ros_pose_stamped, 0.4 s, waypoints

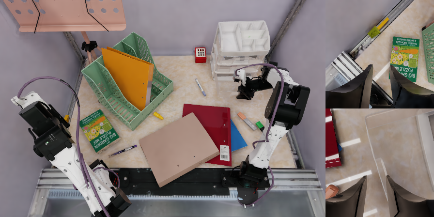R 419 -337 58, 28 65 -71, 95 -30 9, 37. L 139 440 288, 58 57 -58, 70 -71 0, 30. Camera -169 13 937, 50 4 -87, 1 -100 -4
right_pose: {position: {x: 0.4191, y: -0.3374, z: 0.0580}, orientation: {x: -0.737, y: -0.559, z: -0.330, w: 0.188}}
right_gripper: {position: 0.0366}
left_pose: {position: {x: 0.1392, y: 0.4401, z: 0.2875}, orientation: {x: -0.821, y: -0.339, z: -0.425, w: 0.174}}
left_gripper: {position: 0.0299}

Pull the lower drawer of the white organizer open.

right_pose: {position: {x: 0.4105, y: -0.3398, z: 0.0641}, orientation: {x: -0.741, y: -0.551, z: -0.334, w: 0.186}}
right_gripper: {position: 0.0364}
left_pose: {position: {x: 0.1393, y: 0.4400, z: 0.2875}, orientation: {x: -0.821, y: -0.339, z: -0.425, w: 0.173}}
left_gripper: {position: 0.0295}
